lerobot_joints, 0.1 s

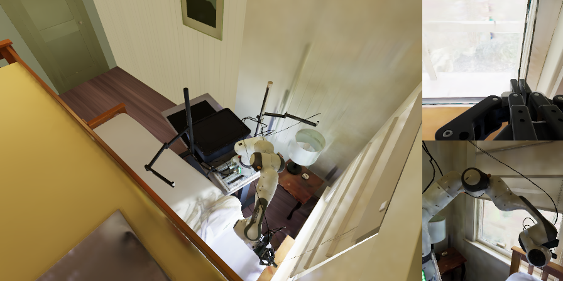R joints -16 43 -24 -101 115 119 45, 692 -337 181, 89 25 -37, 27 -96 1, 6. Camera 712 -818 1741, -53 34 -78, 54 84 0
{"j1.pos": -16.2, "j2.pos": 42.8, "j3.pos": -24.4, "j4.pos": -101.5, "j5.pos": 115.3, "j6.pos": 119.0, "j7.pos": 45.1, "grip.pos": 7}

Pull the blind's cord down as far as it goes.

{"j1.pos": -16.3, "j2.pos": 43.7, "j3.pos": -23.9, "j4.pos": -101.7, "j5.pos": 116.9, "j6.pos": 119.7, "j7.pos": 44.3, "grip.pos": 0}
